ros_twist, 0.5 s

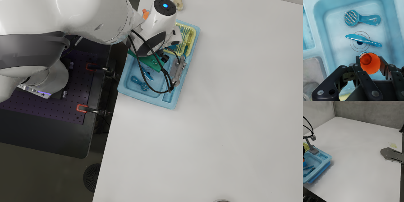R 385 155 118, -9 -24 -97, -93 37 -1, 41. Camera 434 -72 1053, -1 6 -100, 98 20 0

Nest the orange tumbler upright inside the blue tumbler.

twist: {linear: {x: 0.000, y: -0.001, z: 0.000}, angular: {x: 0.00, y: 0.01, z: 0.00}}
gripper: {position: 0.000}
